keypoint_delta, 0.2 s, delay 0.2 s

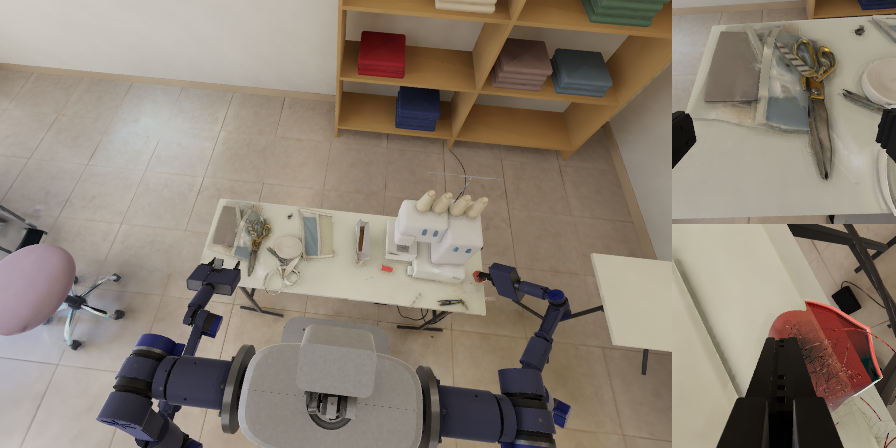R 633 1293 415, -49 72 50, 50 70 -51, 0. L -377 1142 406, 8 60 79, 99 3 -13, 82. Camera 1312, 2 90 44, 100 -2 0

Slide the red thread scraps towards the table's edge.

R504496494501502500502502500 L500500500
